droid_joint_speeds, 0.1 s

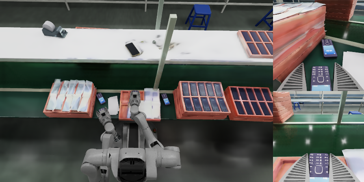R joints -78 4 -30 -111 23 -51 -46, 644 -9 104, 87 -1 -49, -1 -100 1, 53. L joints 114 -2 7 -140 -17 45 45, 469 312 57, 75 42 -52, 49 -87 -1, 76. Camera -105 -15 1394, 51 0 -86, 1 -100 1

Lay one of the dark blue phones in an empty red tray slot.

[0.02, 0.21, 0.02, 0.19, -0.33, 0.03, 0.14, 0.65, -0.06, -0.14, -0.02, 0.05, 0.14, 0.06, -0.10, 0.36]
